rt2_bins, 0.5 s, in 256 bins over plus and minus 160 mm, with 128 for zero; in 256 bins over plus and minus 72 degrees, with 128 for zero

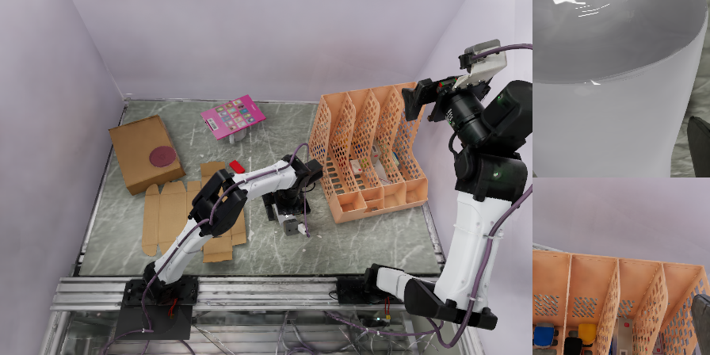R 318 -312 518, 98 19 -2, 19 -96 21, 91. L 290 -42 16, -4 6 -100, -24 97 7, 85. Camera -168 49 949, 51 -4 -86, -1 -100 4

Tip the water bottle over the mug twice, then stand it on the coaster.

0 128 128 128 128 128 128 0 127 128 128 128 128 128 207
